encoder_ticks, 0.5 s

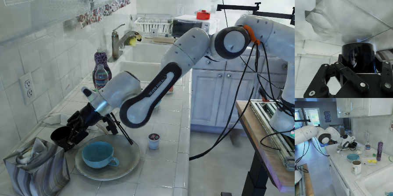R joints -3 72 25 -65 -6 185 -25, 894 212 37, 72 34 -61, -43 90 0, 73. Camera 547 872 583, 6 -88 -48, -100 -7 0
2012,2873,2335,1305,1983,4149,1765,73

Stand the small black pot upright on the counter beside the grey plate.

2014,2881,2335,1313,1986,4151,1768,88
